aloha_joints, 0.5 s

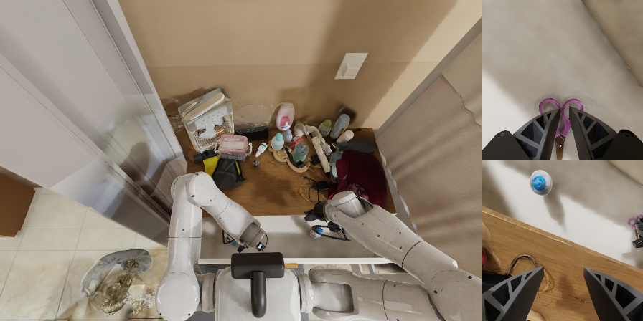R joints -82 46 73 -142 -54 -38 2, 279 -240 71, 22 18 -96, -44 90 6, 45. L joints -11 -91 51 -119 -63 40 -5, 187 14 -175, 0 0 -100, -77 64 0, 20. Camera 48 26 1031, 43 2 -90, 0 -100 -2
[-0.185, -1.591, 0.887, -2.073, -1.102, 0.706, -0.091, 0.23, -1.423, 0.808, 1.276, -2.471, -0.935, -0.663, 0.038, 0.50]

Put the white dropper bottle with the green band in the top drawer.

[-0.431, -1.509, 0.761, -2.236, -1.178, 0.722, -0.201, 0.24, -1.798, 0.992, 1.705, -2.278, -0.357, -0.589, 0.259, 0.49]
